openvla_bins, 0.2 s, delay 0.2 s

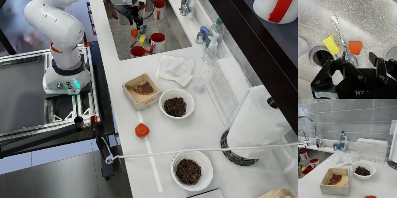R -90 -469 1563, 4 59 80, -67 -58 46, 66. Camera 942, 0 -55 -84

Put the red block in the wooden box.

128 136 138 128 128 128 191
